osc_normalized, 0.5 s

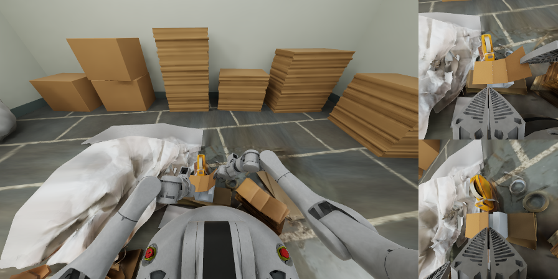R 538 -10 266, 32 45 -83, -11 -85 -51, 1. L 448 136 287, 50 -7 -86, -14 -99 0, 0. Base. Camera 45 25 976, 78 0 -63, 0 -100 0

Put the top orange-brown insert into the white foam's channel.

[0.002, 0.002, -0.001, 0.001, -0.001, 0.000, 1.00, 0.000, 0.000, 0.000, 0.000, 0.000, 0.000, 1.00, 0.000, 0.000, 0.000]
